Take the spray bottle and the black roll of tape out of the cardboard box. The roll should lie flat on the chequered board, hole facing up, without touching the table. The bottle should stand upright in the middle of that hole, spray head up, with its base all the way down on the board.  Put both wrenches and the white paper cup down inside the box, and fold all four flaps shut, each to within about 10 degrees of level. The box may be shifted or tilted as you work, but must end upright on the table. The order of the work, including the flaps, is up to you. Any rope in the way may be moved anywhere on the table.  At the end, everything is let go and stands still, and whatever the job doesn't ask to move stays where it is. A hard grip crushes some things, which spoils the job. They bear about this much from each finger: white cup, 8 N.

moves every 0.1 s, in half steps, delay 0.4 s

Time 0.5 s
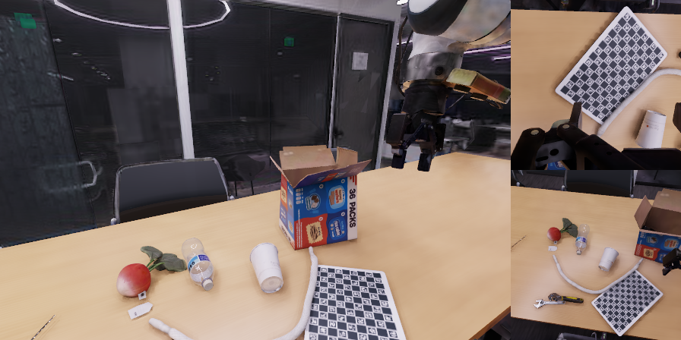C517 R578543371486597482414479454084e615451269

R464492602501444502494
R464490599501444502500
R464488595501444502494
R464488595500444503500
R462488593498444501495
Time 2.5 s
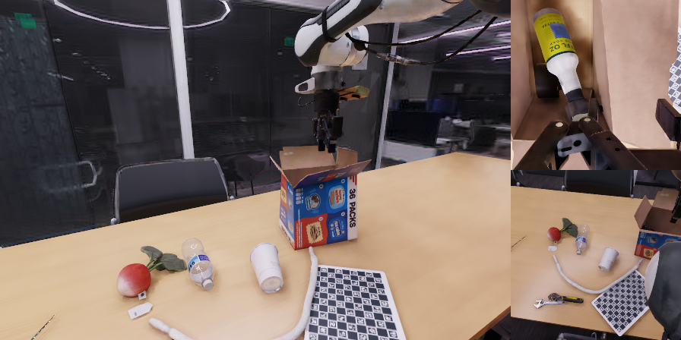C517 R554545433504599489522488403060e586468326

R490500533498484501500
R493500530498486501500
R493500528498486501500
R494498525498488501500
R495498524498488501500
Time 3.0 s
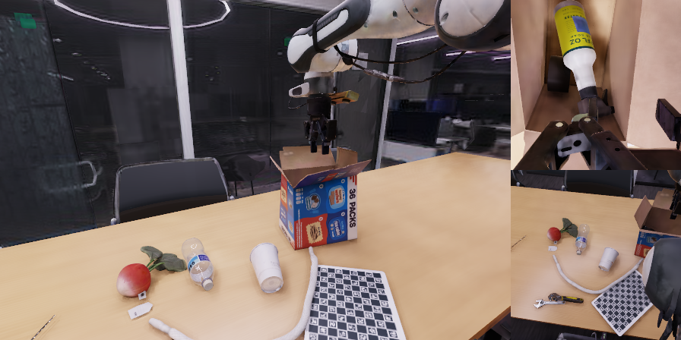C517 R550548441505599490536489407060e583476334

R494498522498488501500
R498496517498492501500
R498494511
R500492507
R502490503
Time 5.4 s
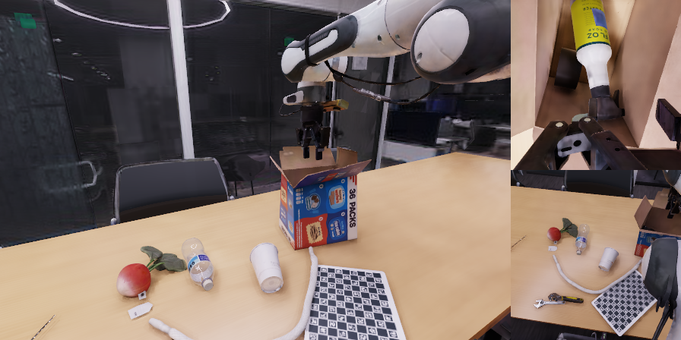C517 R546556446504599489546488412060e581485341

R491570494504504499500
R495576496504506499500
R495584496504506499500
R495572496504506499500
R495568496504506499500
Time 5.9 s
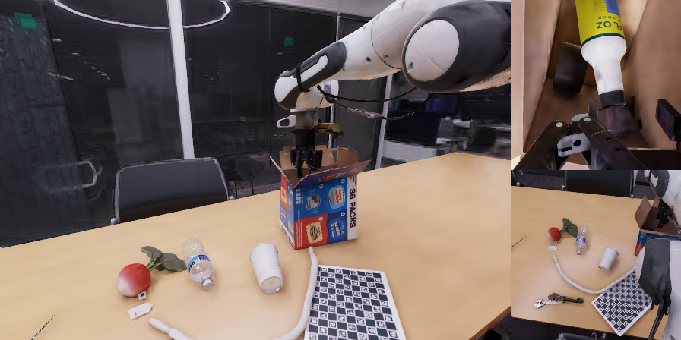C517 R541573446505599488547488413060e579488342

R496558498504504499500
R496552498504504499500
R499546498504504499500
R499540498504504499500
R499534498504504499500
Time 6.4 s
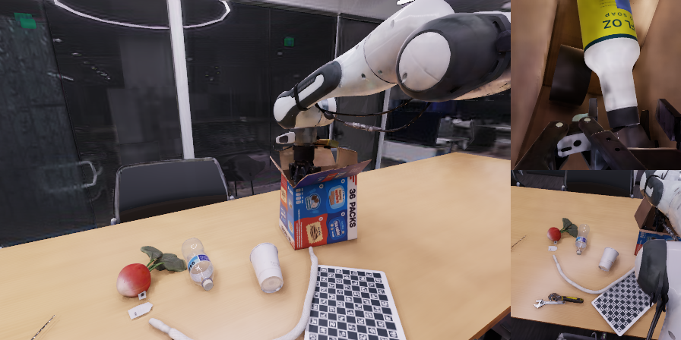C517 R541586445505599489547488412060e578490343

R499528498504504499500
R499524498504504499500
R499524498504504499500
R499524498504504499500
R499520498504504499500
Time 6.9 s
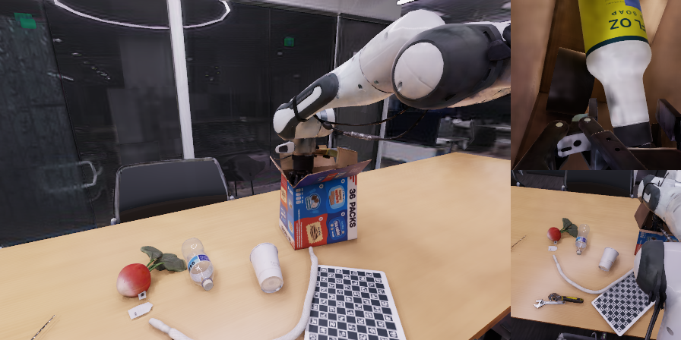C517 R541593445505599488547487412060e577493345

R499516498504504499500
R499512498504506499500
R499508498506506501500
R500506497
R501502494502502499460
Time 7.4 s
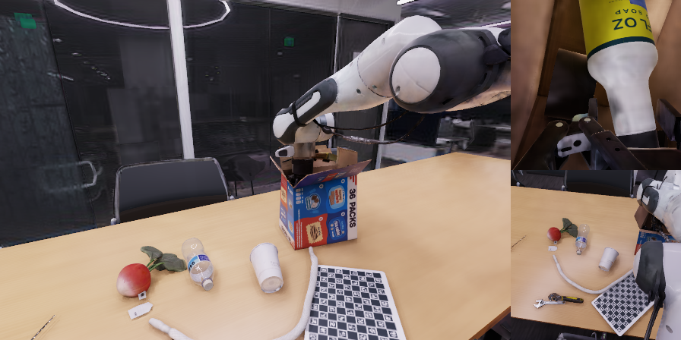C517 R541597445505599488547487413060e577494345

R502496493500502500460
R504492495500500500460
R503492498500500500460
R502492499500500500461
R500494500500500500464
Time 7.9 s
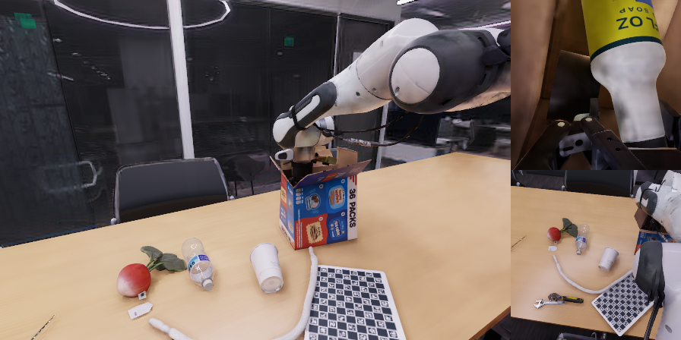C517 R540599446505599490545489411053e577494345

R500496500500500500464
R500498500500500500464
hold
hold
hold
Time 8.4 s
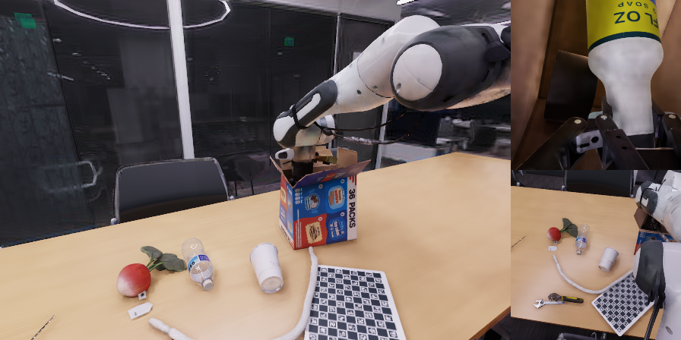C517 R540598445505599490545489411037e577493345

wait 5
R500476500
R500450500
R500404500
R502366496
R502342496
R502332496499500498490
R503336498503500500490
R504342499504500499490
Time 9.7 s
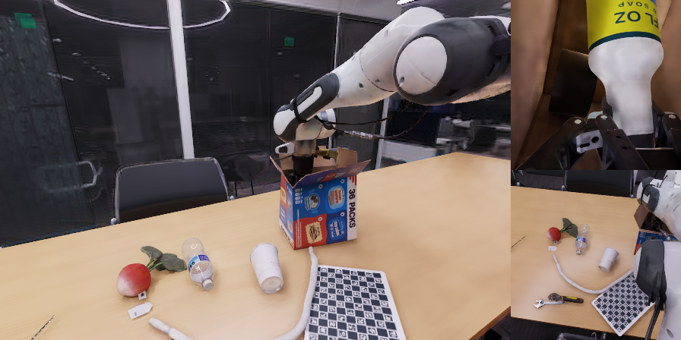C517 R540591446504600491545490411037e577490343

R506348501510500500490
R507350502511500502490
R504352499513500500490
R505352496512500503490
R500362480511500504490
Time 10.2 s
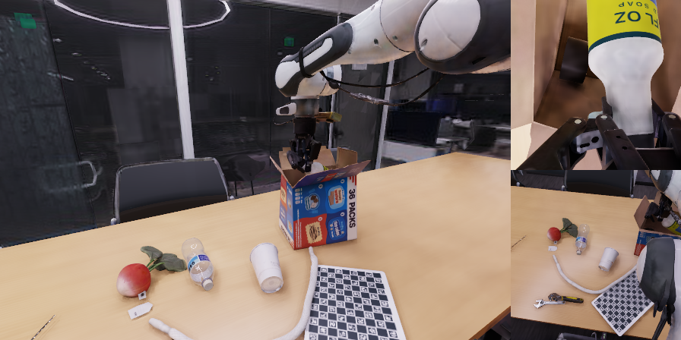C517 R540560445502600494545494411037e580481337

R496374465509502506490
R488394437503502508490
R482412413498502511490
R478438397494502512490
R476458391491502514490
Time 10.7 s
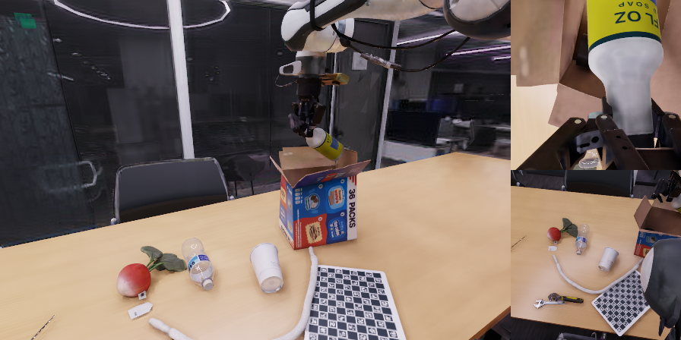C517 R539531444498600503545504411037e584472330

R476470388491502514490
R484484415491502512490
R483486418492502513490
R478486417494502515490
R473484410492504516490
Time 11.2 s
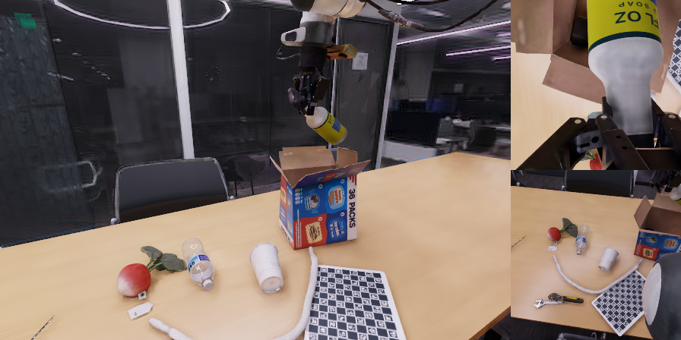C517 R536515431492600504543507410037e588463318

R476486431495502514490
R478490427496502515490
R477496422496504518490
R477502420494504519490
R478510411493504520490
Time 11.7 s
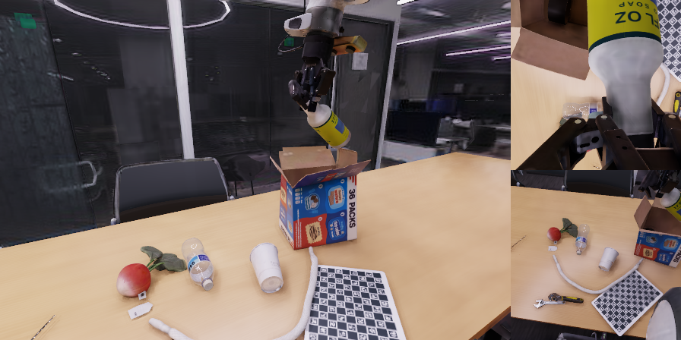C517 R534512415486599499542505409037e593456307

R479516408492504523490
R482520416494506522490
R487530420492506523490
R488538421494506525490
R490540427494504525490
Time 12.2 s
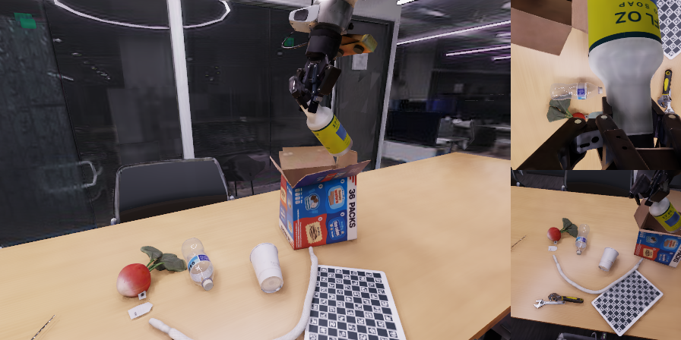C517 R531512400477597494540504408037e598452296

R494550432494502525490
R496556435493502528490
R499560438493504528490
R499542458497502522490
R497542460498502521490
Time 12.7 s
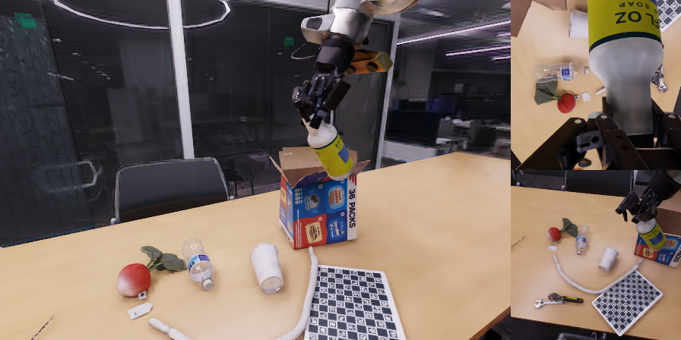C517 R530519387466593489536502407037e604450285

R494542459498502524490
R494552452496502525490
R495540464498502521490
R498542464497502522490
R497544462496502525490
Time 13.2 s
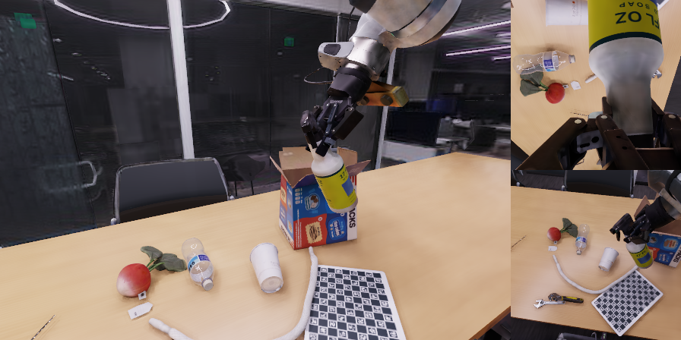C517 R531532374453587484533500405037e609450278

R496552458496504528490
R496538468498504521490
R496540468498504521490
R495540466500504523490
R496548461498504527490
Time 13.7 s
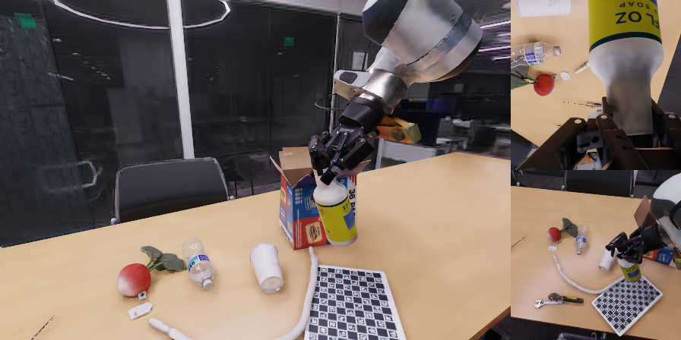C517 R531544365443579479531497405037e612450274

R497536472498504521490
R496542475500504520490
R494546479500504520490
R494558475500504523490
R494546489500502517490
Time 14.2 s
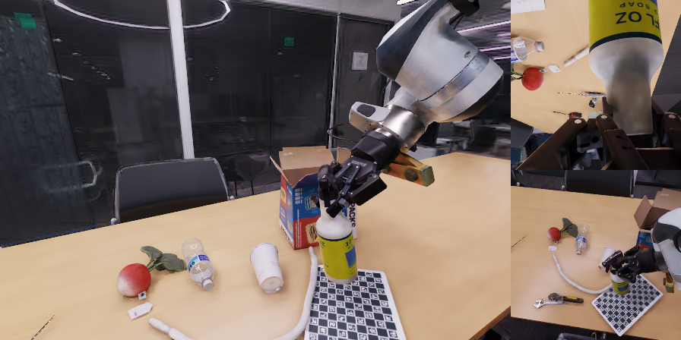C517 R532556355433570476528495404037e614450274

R494556502503502510490
R492556516505500506490
R490558520505500506490
R488556521504500505490
R489540526
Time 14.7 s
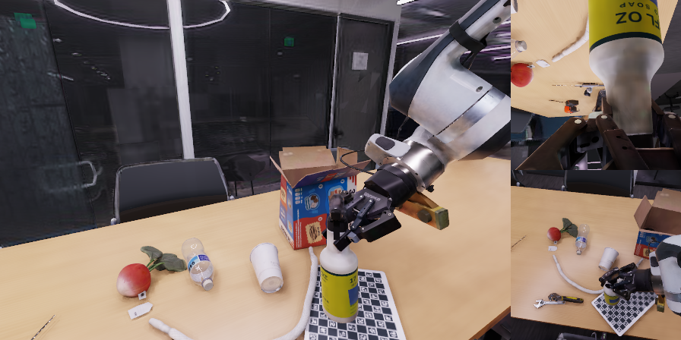C517 R533567346425561475527494404037e614450276

R489534528
R488526531507500502490
R488522534507500502490
R488520534507500502490
R486516535507500502490
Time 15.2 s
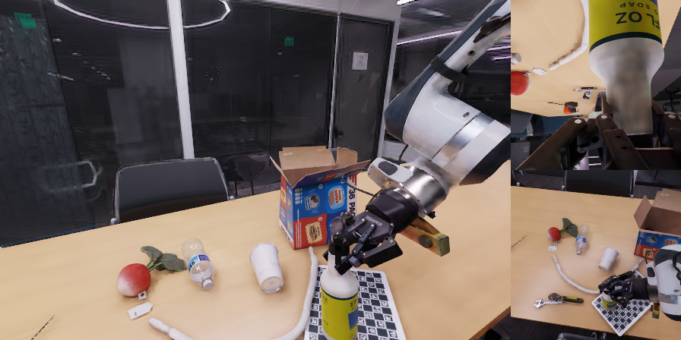C517 R534577344423559475526493404037e610450284

R486516535507500502490
R486516538507500502490
R486514538507500502490
R486510538507500502490
R486506535507500502490
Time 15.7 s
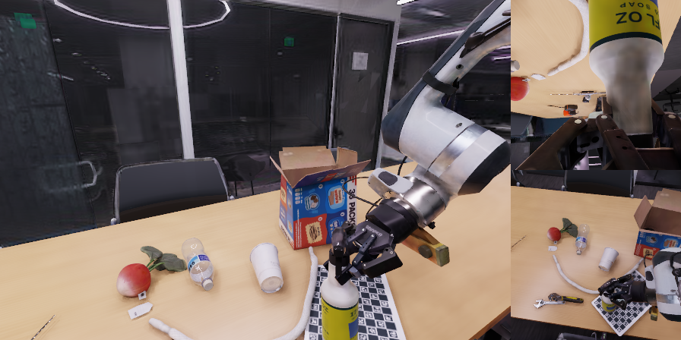C517 R534581343423559475526493404037e607450288

R486504535507500502490
R488504534507500502490
R488504534506498501530
R488504534506498501530
R490504530506498501530
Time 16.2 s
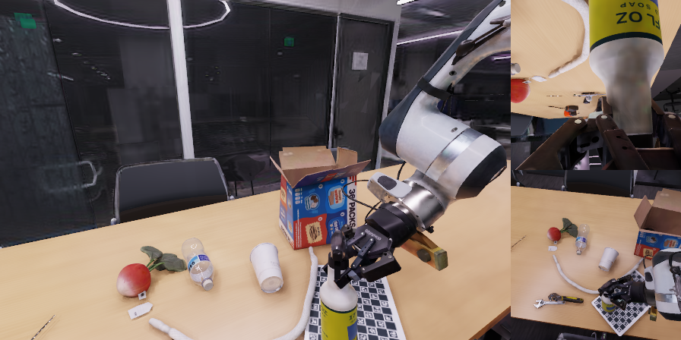C517 R534583343423559475526493404036e605451290

R493504520503500500522
R496504508503500500513
hold
hold
R500496497
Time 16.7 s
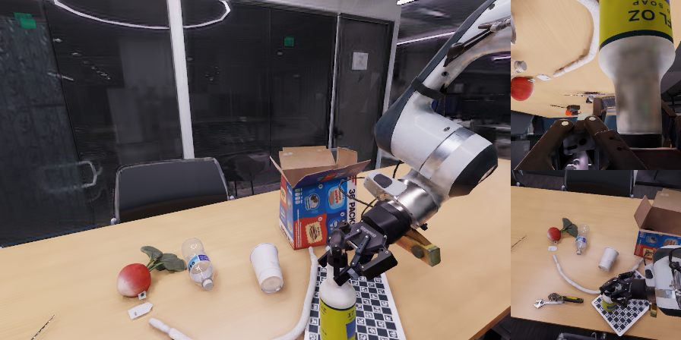C517 R533583347423559476526496404058e604451292

R500496497
R500496497
R500496497
R500496497
R500496497
R500496497
R500496497
R500496497
R502496496
R502498496
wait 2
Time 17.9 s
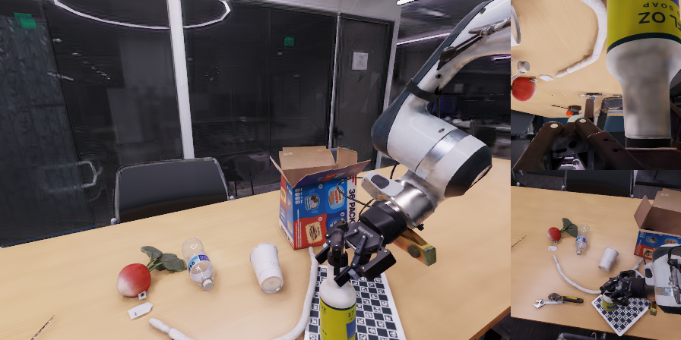C517 R532584348423559477527496404067e603451293

hold
hold
hold
hold
R514490502
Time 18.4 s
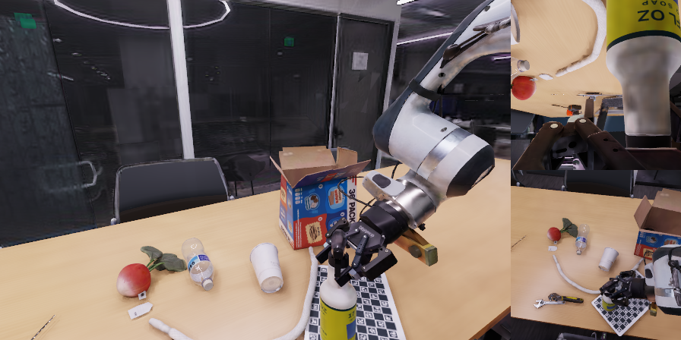C517 R532584348423559477526497404067e604451292

R527480502
R557452510499500498500
R584428515499500496500
R588398531501500492500
R582376539504500489500
R564366549506498485500
R550362560508496481500
R538374571508496477500
R532390579507496472500
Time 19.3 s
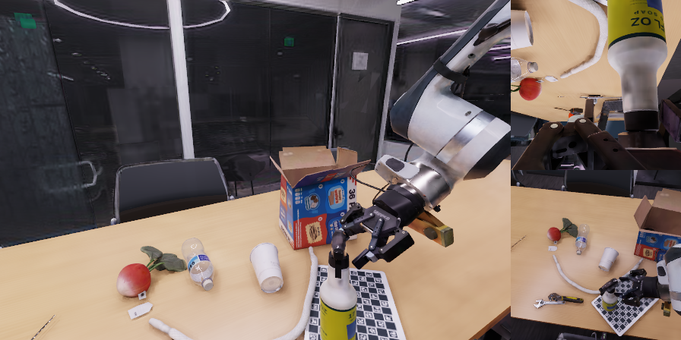C517 R542576352425563478526497403067e610450284

R524414589506494468500
R519432598505494466500
R511456602503494468500
R508478604502494469500
R507496592498494471500
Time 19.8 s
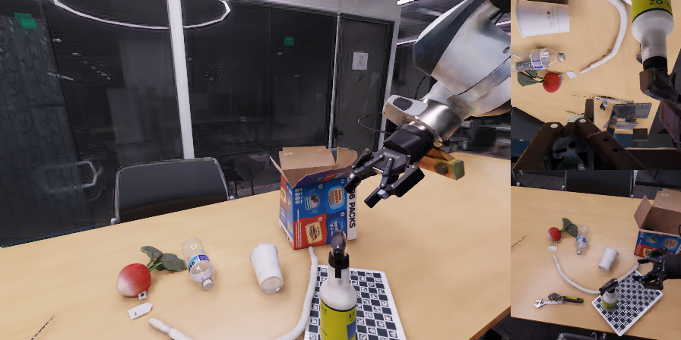C517 R550551366432572486525504403067e618451270

R502510596498494471500
R497518600498494471500
R494520602498496471500
R490524607501496472500
R488528611501496472500
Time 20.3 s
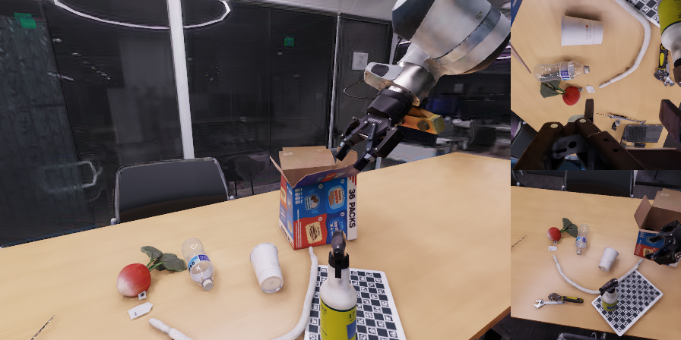C517 R549540382444582492527509404067e614450276

R486532615503498470500
R490530593500498477500
R488532594502498476500
R488532597502498476500
R486532608504498472500
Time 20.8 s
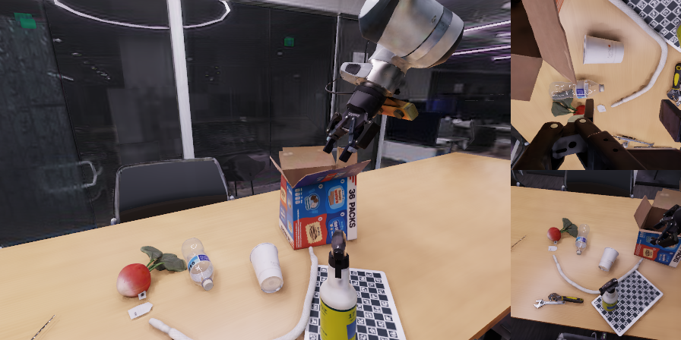C517 R547540398455589495529509405067e606451288

R489530588502500476500
R487534592502500476500
R489534598504500475500
R487534610505498474500
R490534590503498478500
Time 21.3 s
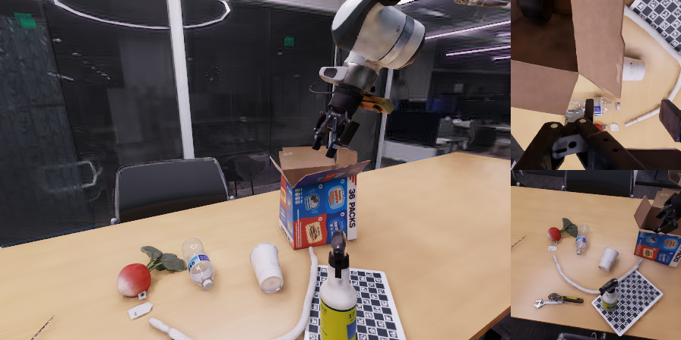C517 R543541412465594499531511405067e599453300

R490540593502500476500
R490544597502500476500
R490544600502500473500
R490560600502500473500
R490574597501500474500
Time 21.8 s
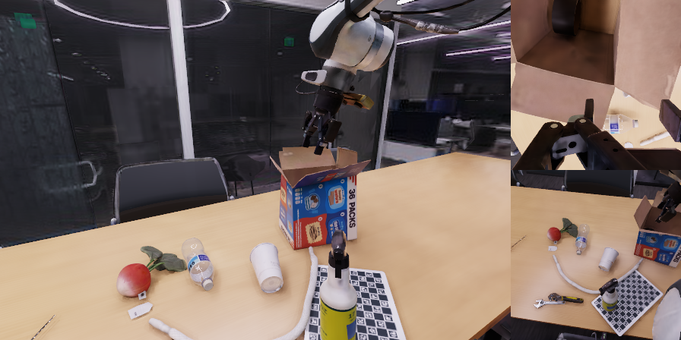C517 R539543426474596504532513406067e592458311

R494574579498500477500
R500588567497500480500
R504600555498500481500
R508596544497500482500
R511604534499500486500
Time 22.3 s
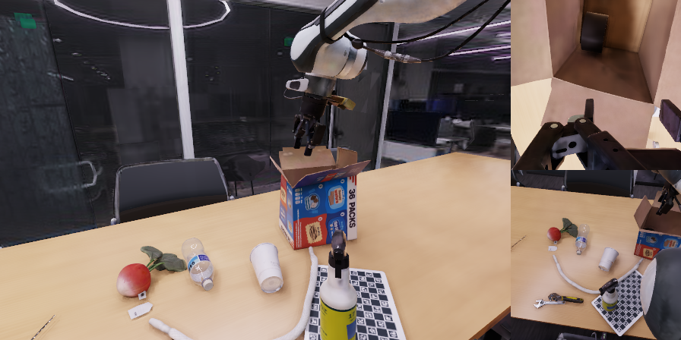C517 R535548441483598509534515407067e586466322

R512610529499500488500
R513614520499500488500
R514598515497500490500
R514590509498500491500
R516580505497500492500
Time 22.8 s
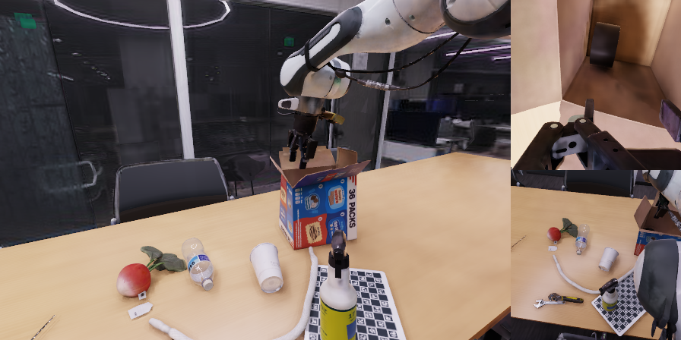C517 R534559447488599509535513407067e581473330

R517576502497500492500
R516570501497500492500
R516566501497500492500
R516560501497500492500
R516556501496500495500
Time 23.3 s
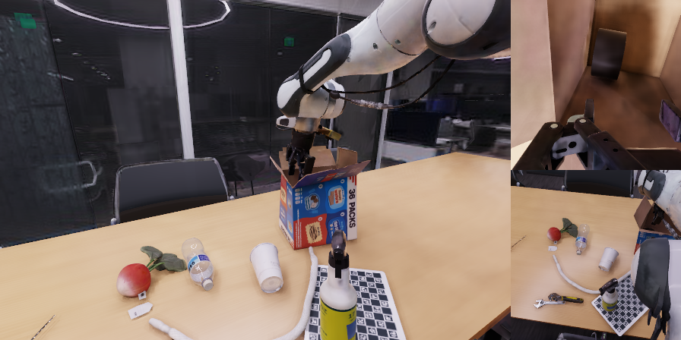C517 R533573450489599510535513407067e579478334

R516554501496498495500
R514554499496498495500
R514554499496498495500
R514548499496498495500
R516542501496498495500
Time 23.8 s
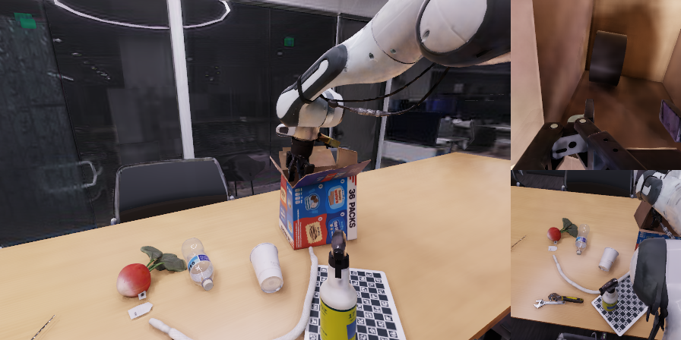C517 R533579450490599510534513407067e578479335

R516538501496498495500
R517536500496498495500
R517534500496498495500
R517534500495498494500
R516530501496498495500
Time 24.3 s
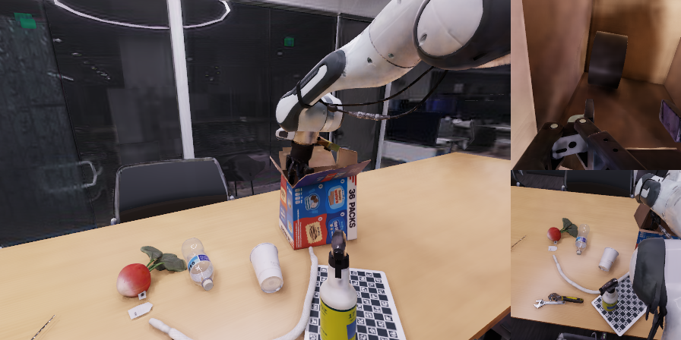C517 R533582450490599511534513407067e577480335

R511522502
R505510504
R501500504
R496494505
R496492505
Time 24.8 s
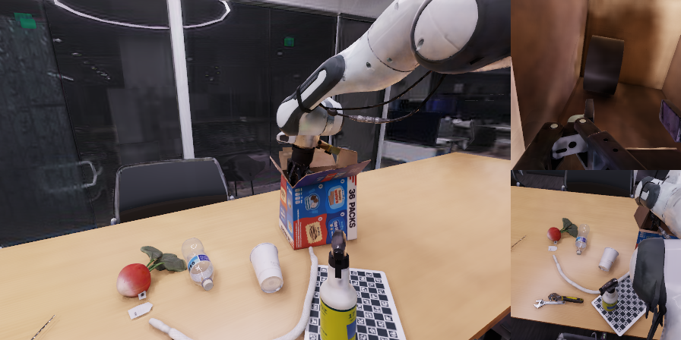C517 R535586450492599509535511407067e577481336

R498496504
hold
hold
R500502497
hold
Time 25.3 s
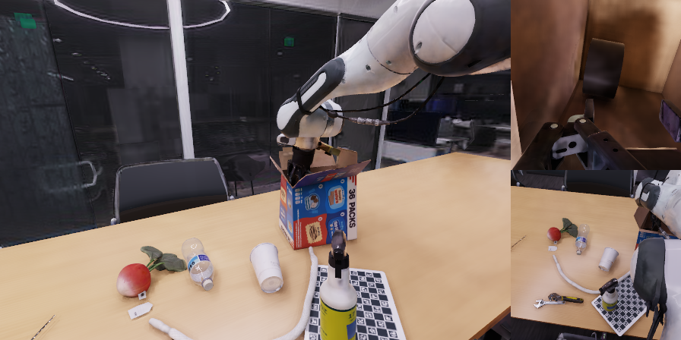C517 R535586450492599509535511407067e577482337

hold
hold
hold
R499518506506500501500
R495536514511500502500
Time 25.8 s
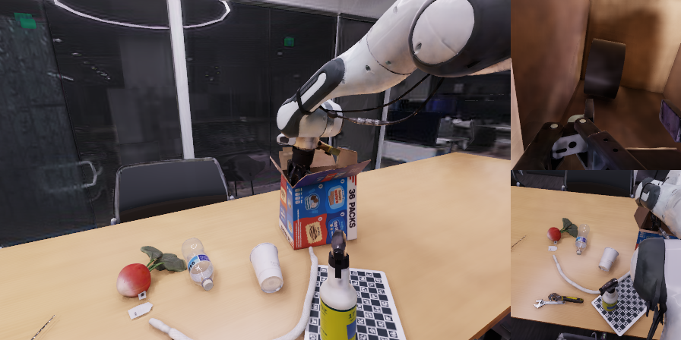C517 R535586450492599509535511407067e577483337

R492562526524498505500
R490582533532496506500
R492584529532496506500
R494580525530496507500
R494572522530496507500
R498556514523498508500
R502544506515500506500
R504528502508500504500
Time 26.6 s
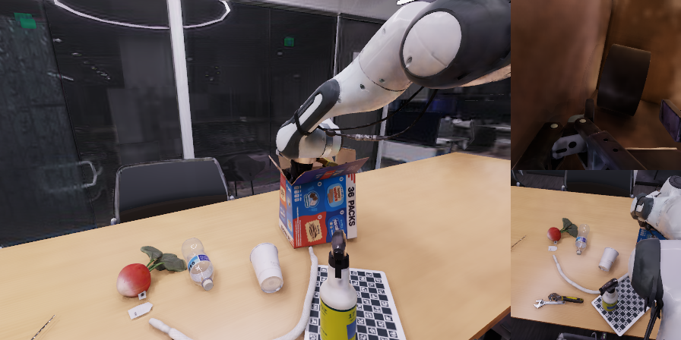C517 R533598456490597523537525410067e576486339

R503516500505502504500
R502504496502502503500
R502502493500502503500
R505498484492504503500
R505494474485506504500
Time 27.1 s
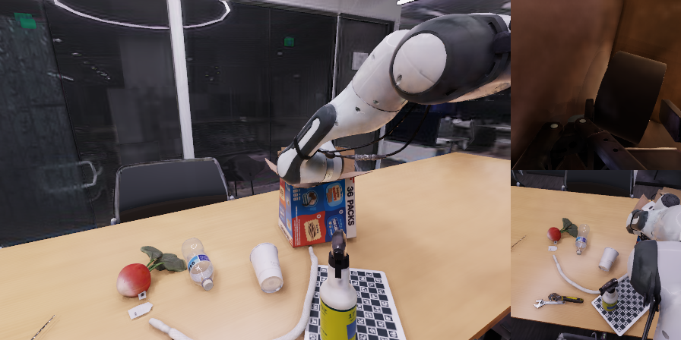C517 R532608458488594532538534414067e575491342

R508488461475510504495
R510480450470512503495
R509472446465514504494
R508470444464516505500
R505470444462516503494
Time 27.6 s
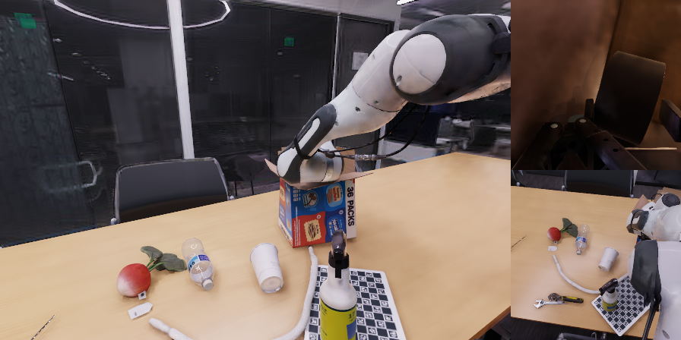C517 R533609457488595529538531413066e575491342

R503472448461516502495
R500478460471514502500
R496482465472514503492
R493490468474514502492
R493494470474514502494
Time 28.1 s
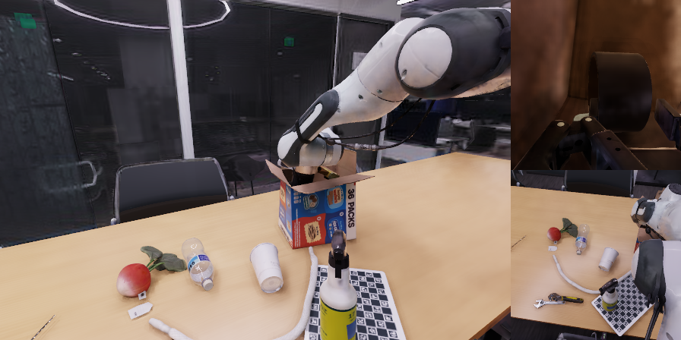C517 R535606449491599508534511406057e577490342

R490498480480512503500
R490502483480512503492
R488502481477512502492
R489502478476512501493
R487502482477512502500
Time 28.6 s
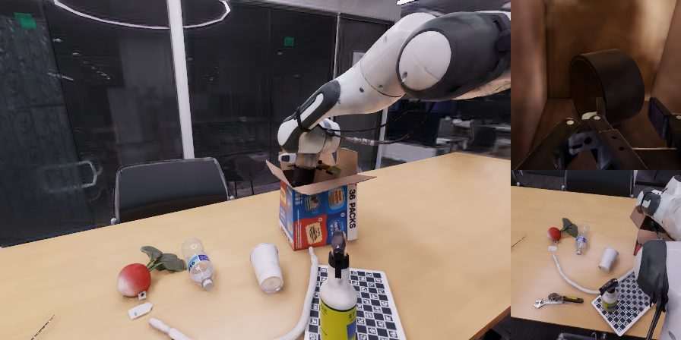C517 R537602444493600493529496404047e578490343

R484502489484510502500
R484502495491508504500
R483502498495508504500
R483500498496506505500
R483500498496506505500
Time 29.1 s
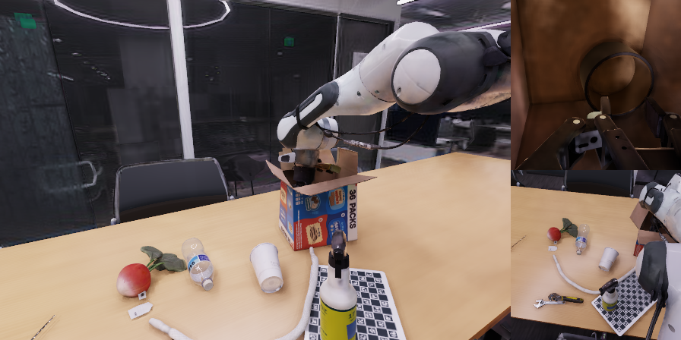C517 R538602440494598480525482405038e578495346

R486502498498504504500
R492502499
R496504498
hold
hold
